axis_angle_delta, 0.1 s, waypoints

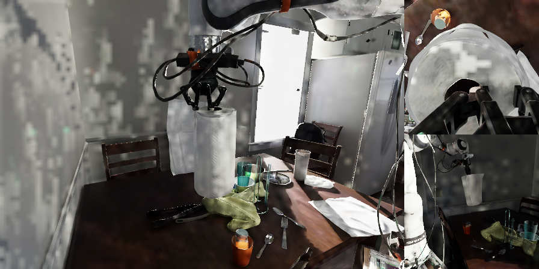R 561 95 521, 8 -11 -99, 84 54 1, 29. Camera 200 573 604, 59 -77 -23, -79 -61 1

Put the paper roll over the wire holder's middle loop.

position: -2.3 -6.8 4.0; rotation: 0.08 0.15 0.99 6.2; gripper: 0.0
